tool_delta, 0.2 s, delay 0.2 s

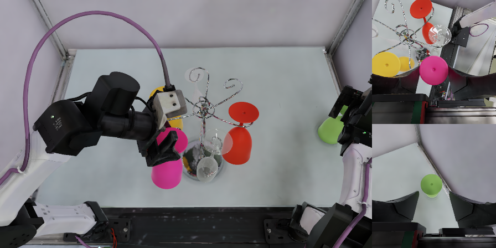R 479 739 476, 45 44 77, 86 0 -51, 84. L -48 588 308, 78 59 19, 28 -6 -96, 74. Camera 941, -2 86 51, 100 3 0

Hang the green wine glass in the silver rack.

R500497503503501498501 L515504490497507505459
